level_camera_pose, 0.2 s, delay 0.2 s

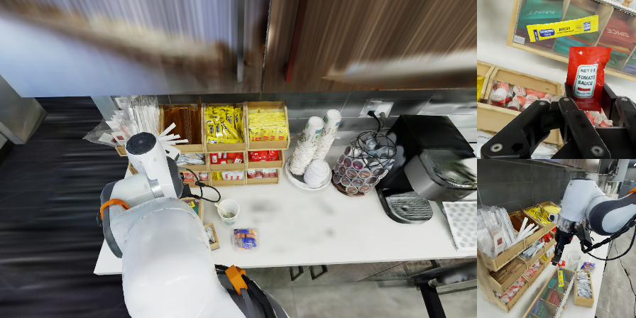R -252 719 412, -8 98 20, -93 0 -36, 33. Camera 943, 1 79 61, 100 -1 0
R437680353492598520407500464033

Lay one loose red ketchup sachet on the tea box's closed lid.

R416698348495599511410500457000
